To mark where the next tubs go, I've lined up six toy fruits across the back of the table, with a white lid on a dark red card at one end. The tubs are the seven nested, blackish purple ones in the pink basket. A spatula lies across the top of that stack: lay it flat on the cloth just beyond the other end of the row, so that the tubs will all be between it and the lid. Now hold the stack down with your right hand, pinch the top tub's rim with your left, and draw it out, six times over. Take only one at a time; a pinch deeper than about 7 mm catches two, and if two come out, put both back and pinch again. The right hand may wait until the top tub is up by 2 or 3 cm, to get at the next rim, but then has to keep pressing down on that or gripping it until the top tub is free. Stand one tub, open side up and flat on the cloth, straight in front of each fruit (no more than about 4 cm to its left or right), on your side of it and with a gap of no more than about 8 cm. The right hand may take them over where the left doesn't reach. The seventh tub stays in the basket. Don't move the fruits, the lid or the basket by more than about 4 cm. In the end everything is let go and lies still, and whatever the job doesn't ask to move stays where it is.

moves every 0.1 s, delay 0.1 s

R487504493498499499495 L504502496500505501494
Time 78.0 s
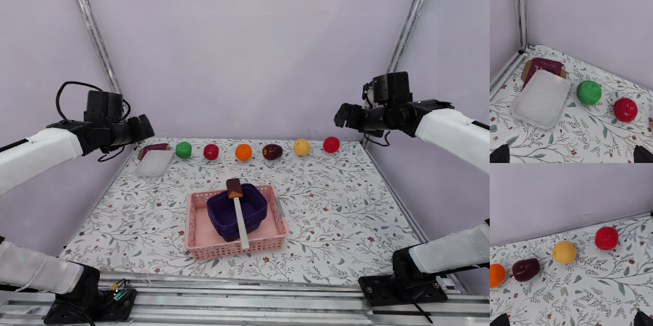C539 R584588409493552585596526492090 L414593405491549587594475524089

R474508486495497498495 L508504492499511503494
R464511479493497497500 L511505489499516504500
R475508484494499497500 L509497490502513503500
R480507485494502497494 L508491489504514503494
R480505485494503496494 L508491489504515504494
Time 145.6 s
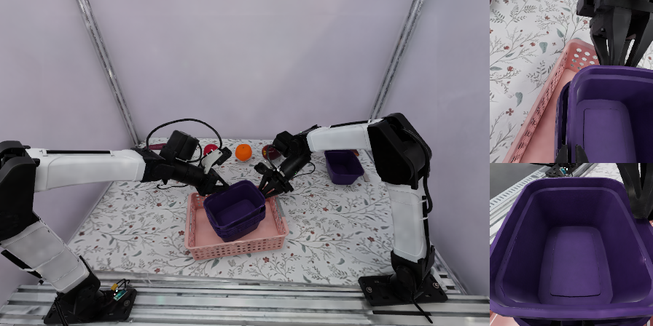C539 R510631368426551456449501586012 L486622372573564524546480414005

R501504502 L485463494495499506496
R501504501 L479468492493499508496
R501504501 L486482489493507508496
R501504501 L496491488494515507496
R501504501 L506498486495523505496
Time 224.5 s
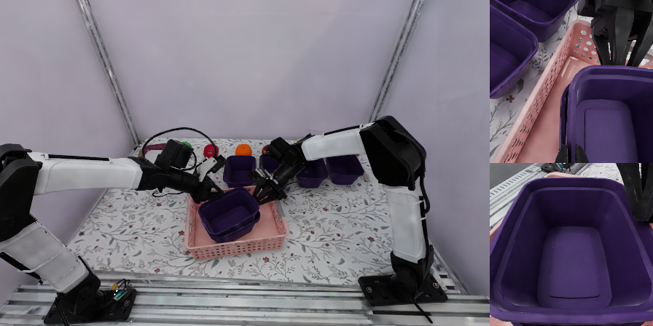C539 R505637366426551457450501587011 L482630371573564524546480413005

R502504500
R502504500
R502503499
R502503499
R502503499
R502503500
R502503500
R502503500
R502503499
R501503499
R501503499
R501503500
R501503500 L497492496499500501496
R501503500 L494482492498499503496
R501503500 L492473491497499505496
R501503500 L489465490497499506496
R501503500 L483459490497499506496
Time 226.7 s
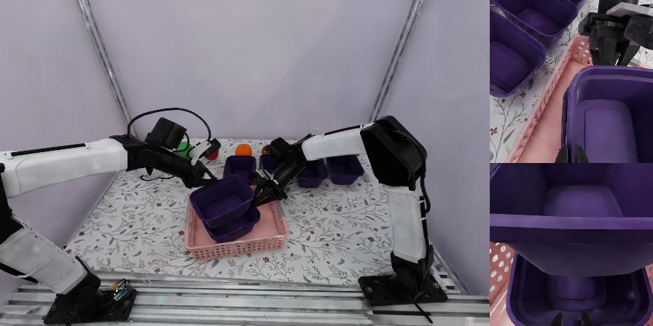C539 R506637366426552457450500587011 L476616372569568525551479416005

R501503500 L468495520500487503496
R501503500 L470493523500486502496
R501503500 L465493530500482501496
R501495500 L462492537500479501496
R500488500 L464493539500477501496
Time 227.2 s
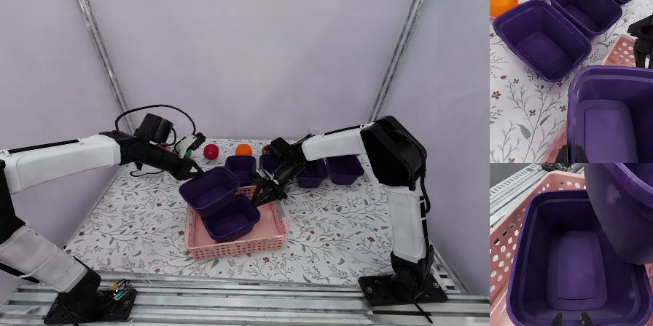C539 R506637365426552457450501587011 L463617383561570537566480428005

R500485500 L471494536500480501496
R502481503 L473496539500478501496
R504477505 L473496542500477500496
R503475506500500504500 L475495539500479500496
R505476510502500505500 L474494541501477500496
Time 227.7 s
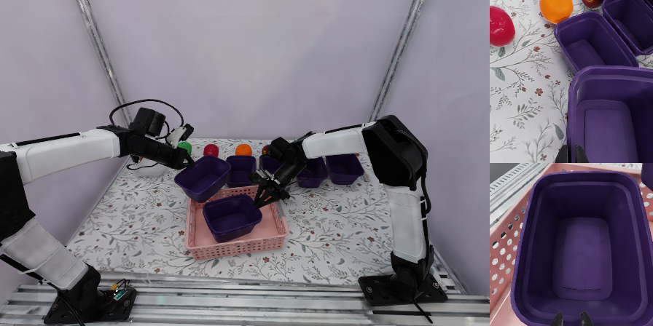C539 R509638365431558456451507587011 L455617396551571549581480445005

R504475513503500506500 L474492543501476500496
R501473514504499508500 L477492538502479500496
R502475517505499508500 L476496540502476500496
R502477518506499509500 L474500541502473500496
R498477516505499510500 L479514536502473500496
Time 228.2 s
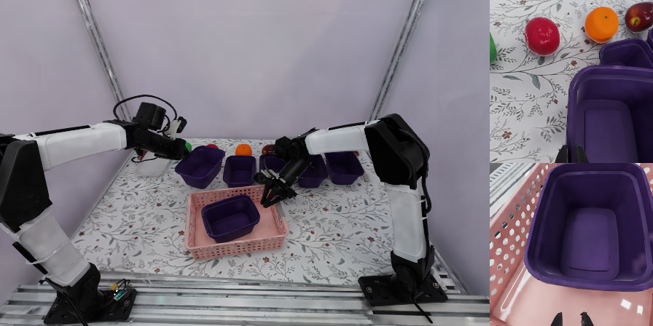C539 R515639367435563457451509587011 L449618409538572558591480464005

R493477513504499511500 L484525530502474500496
R488476511504499512500 L488530521502477500496
R486475511503500513500 L492533512502481500496
R485475511503500513500 L495533506501485501496
R485475511503500513500 L498527503502488501496
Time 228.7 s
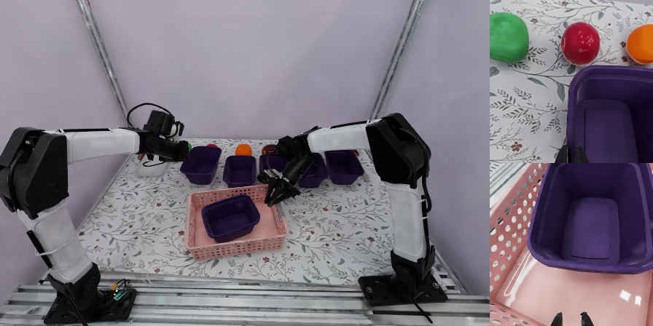C539 R517639367436564457451509587011 L446629417524572565597481485005

R485476510502500512500 L498521503502490501496
R488480507501500511500 L496516502502491500496
R491484502499500509500 L495512502502492500496
R494490499498500507500 L495512500501494501496
R496492498498500505500 L496512500501495501496
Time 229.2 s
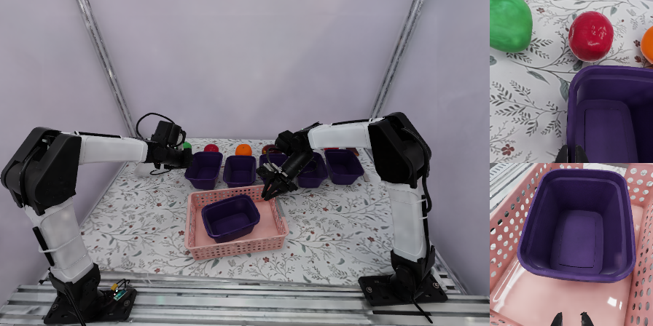C539 R515635370432561459450503587011 L447634417521571568598480491005

R498495498499500503500 L497513499500496502496
R500497498 L497515498500496502496
R501499498 L497515498500496502496
R501500498 L496513497500497502496
R502500498 L495509497500497502496
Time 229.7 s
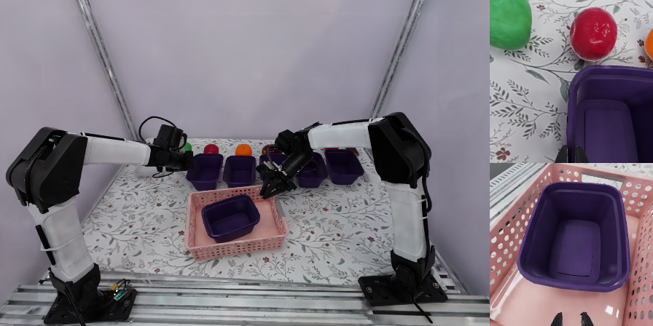C539 R513633370429557458450501587011 L447638418520570568598480491005

R502500498 L495506498500497502496
R502500499 L495505498500497502496
R501501499 L495505497499497502496
R501502500 L495505497499497502496
R501502500 L495505497499497501496
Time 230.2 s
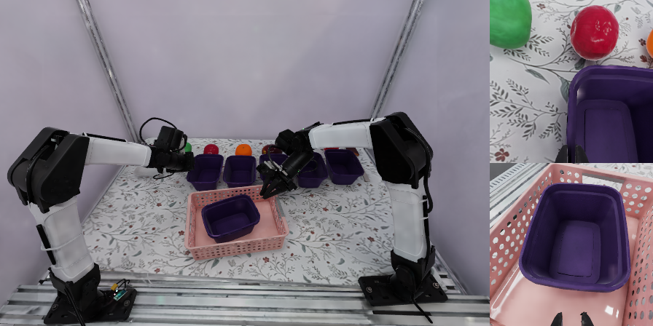C539 R514633370429557459450501587011 L447638418520570569598481492005

R501502500 L496504497
L498502498
hold
hold
hold
